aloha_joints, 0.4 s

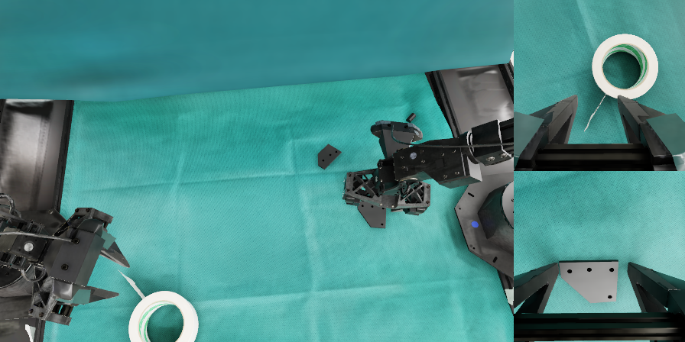R joints -14 2 49 -7 40 98, 67 -218 14, 8 -3 -100, -25 -97 1, 67. L joints -19 -45 57 0 44 0, -74 238 173, -17 -54 -83, -95 31 0, 37. Camera -195 28 780, 42 -1 -91, -8 -100 -2
[-0.326, -0.782, 0.993, 0.001, 0.761, -0.007, 0.55, -0.243, 0.033, 0.856, -0.121, 0.693, 1.713, 0.99]

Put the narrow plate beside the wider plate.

[-0.326, -0.782, 0.993, 0.001, 0.761, -0.007, 0.56, -0.350, 0.018, 0.725, -0.085, 0.829, 1.733, 0.80]
